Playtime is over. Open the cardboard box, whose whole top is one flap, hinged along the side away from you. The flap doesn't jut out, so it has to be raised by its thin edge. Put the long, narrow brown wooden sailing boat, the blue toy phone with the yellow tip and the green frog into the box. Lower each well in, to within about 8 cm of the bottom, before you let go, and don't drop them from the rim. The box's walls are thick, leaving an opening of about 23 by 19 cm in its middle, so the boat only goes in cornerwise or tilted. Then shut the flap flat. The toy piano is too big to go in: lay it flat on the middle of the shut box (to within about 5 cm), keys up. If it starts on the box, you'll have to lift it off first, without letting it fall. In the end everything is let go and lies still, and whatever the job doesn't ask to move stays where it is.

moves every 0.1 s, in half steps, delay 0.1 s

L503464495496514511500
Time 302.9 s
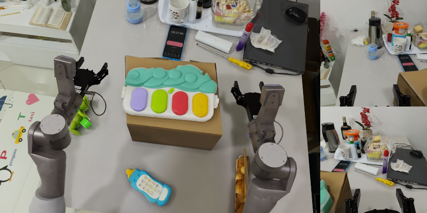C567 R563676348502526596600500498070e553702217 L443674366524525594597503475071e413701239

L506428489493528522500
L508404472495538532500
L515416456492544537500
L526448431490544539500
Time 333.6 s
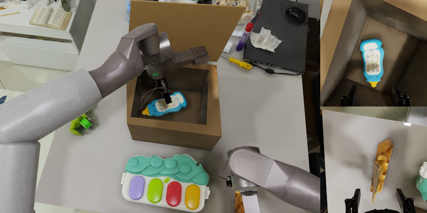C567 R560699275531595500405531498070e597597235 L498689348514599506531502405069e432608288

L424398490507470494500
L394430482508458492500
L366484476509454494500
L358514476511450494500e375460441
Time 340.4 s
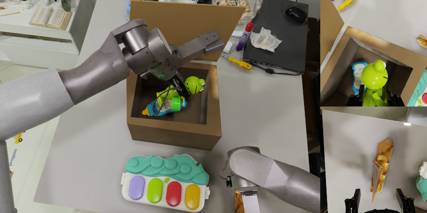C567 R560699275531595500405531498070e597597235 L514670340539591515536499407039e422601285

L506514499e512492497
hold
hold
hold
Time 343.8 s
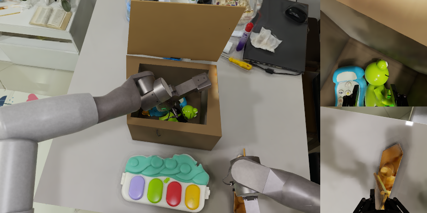C567 R565715274531595501405531496012e602609237 L515716341538591516538501408064e426622292

R500500500500500500491e509516494 L489470494
R500500500500500500491e509518494 L477440491
R498500500500500502491 L479398496502498498500
L485376499e458448485
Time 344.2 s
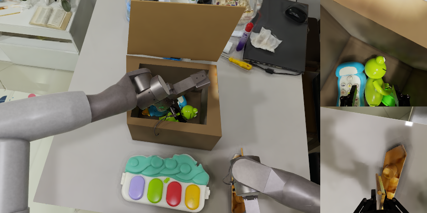C567 R565715274531595500405531497010e603610236 L512709339538591516538500408069e422618291

R500464500 L479364498507498492500e440450478
R500430500 L472364492507498486500
R495390515504502501491 L450372484510496481500
R491370523506504501491 L440376480512494479500
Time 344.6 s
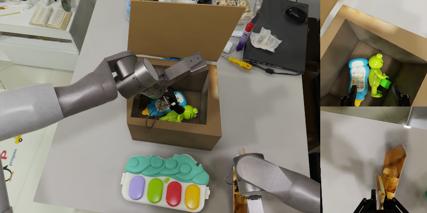C567 R565706273530595498405530497010e602606233 L507683338544588520540501408069e410609286

R475366544511510504491e458400474 L429382485513494475500
R468368560511516504491 L427382493516494472500
R453384578511522506491 L422388517518492469500
R440400589514526509491 L423392533517492468500
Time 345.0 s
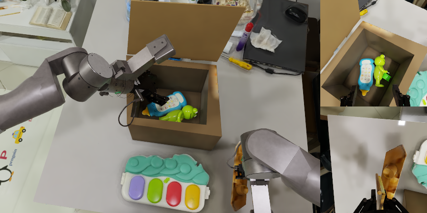C567 R558682280525597498403525507010e595590229 L494660337557576531544503410069e388606275

R427424596515532511491 L427404561516490468500
R419440599513536514491e422458546 L431412578516490468500
R413454601512536516491e419468552 L437426598514492470500e473536489
R416456602513536514491 L442436609512492471500e491534504
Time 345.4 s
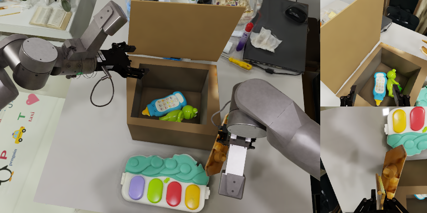C567 R542667298515599501406514532010e581581237 L481641349571557542549503413069e376610267

R413458601514536515491 L460452615511490473500
R411460599512536516491 L473462619511490475500
R409468600510536516491 L506488591507496484500
R407474600510536516491 L523510569502496491500
